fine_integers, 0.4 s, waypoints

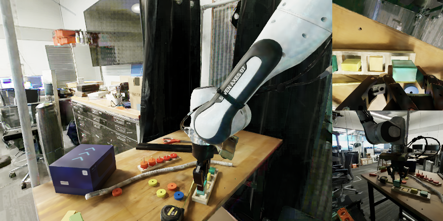R 410 11 59, 0 -1 -100, -34 94 -1, 37. Camera 93 461 471, 71 -65 -25, -68 -73 -5
41026,1095,5897,5402,-30917,116,3745

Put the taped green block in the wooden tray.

41206,1051,5423,5390,-30879,85,50
